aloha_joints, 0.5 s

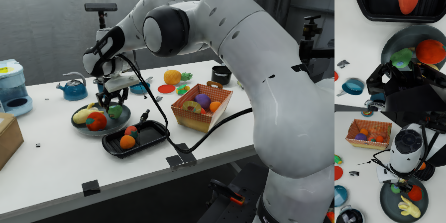R joints -12 59 -1 -67 0 130 1, 760 -172 54, 7 -2 -100, 22 97 -1, 57. Camera -34 416 602, 56 -66 -50, -77 -64 0
[-0.215, 1.022, -0.009, -1.168, 0.007, 2.275, 0.015, 0.65]

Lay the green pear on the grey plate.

[-0.200, 1.028, -0.025, -1.175, -0.005, 2.304, 0.038, 0.85]
